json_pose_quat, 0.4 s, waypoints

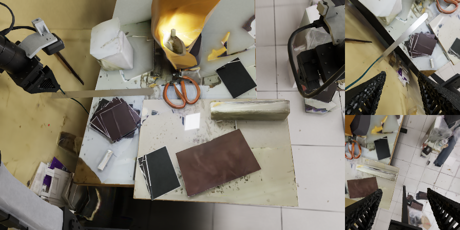R 334 -211 195, 31 11 -95, 28 -96 -2, 94. L 349 396 176, 12 -17 -98, -67 -74 5, 65. Camera 5 -7 690, 43 16 -89, 6 -99 -15
{"right": {"position": [0.334, -0.211, 0.195], "rotation": [0.032, -0.976, -0.138, -0.163], "gripper": 0.094}, "left": {"position": [0.349, 0.396, 0.176], "rotation": [0.059, 0.928, -0.357, 0.085], "gripper": 0.065}}

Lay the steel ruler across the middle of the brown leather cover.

{"right": {"position": [0.388, -0.118, 0.115], "rotation": [0.031, -0.967, -0.208, -0.143]}, "left": {"position": [0.397, 0.429, 0.096], "rotation": [0.021, 0.773, -0.633, 0.013], "gripper": 0.046}}
